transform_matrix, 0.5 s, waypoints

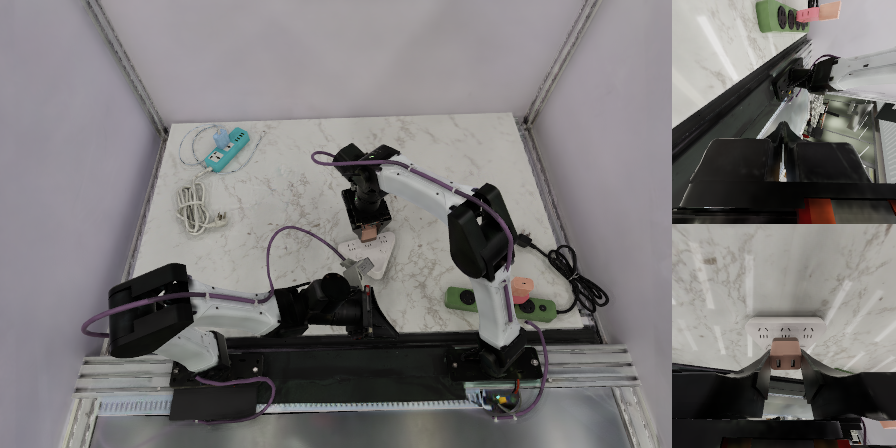R 309 -43 92, 16 5 -99, 25 -97 -1, 42. L 49 -79 116, 7 -89 -45, -16 -46 87, 0. Camera -193 18 956, 52 2 -86, -1 -100 -3
right matrix: 0.954 0.253 0.160 0.309 0.247 -0.968 0.052 -0.043 0.168 -0.010 -0.986 0.092; gripper: 0.042
left matrix: 0.984 -0.163 0.072 0.049 -0.010 -0.458 -0.889 -0.079 0.178 0.874 -0.452 0.116; gripper: 0.000

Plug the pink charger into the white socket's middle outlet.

right matrix: 0.958 0.252 0.134 0.307 0.250 -0.968 0.033 -0.043 0.138 0.002 -0.990 0.080; gripper: 0.000
